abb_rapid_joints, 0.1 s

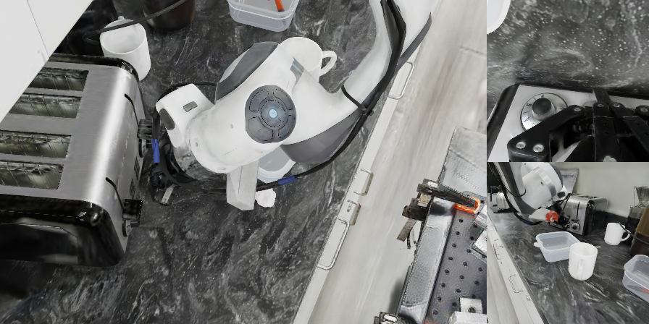R joints -61 56 68 -126 -115 140 65, 627 94 34, 57 0 -82, -24 96 -17, 0. Camera 288 520 963, 19 -47 -86, -92 -38 0
MoveAbsJ [-61.3,56.1,68.3,-126.5,-115.2,139.9,64.6], vmax, fine, tool0;
g_MoveTo 0.1;

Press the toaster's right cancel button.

MoveAbsJ [-60.7,55.9,67.9,-125.9,-114.6,139.7,63.8], vmax, fine, tool0;
g_MoveTo 0.0;
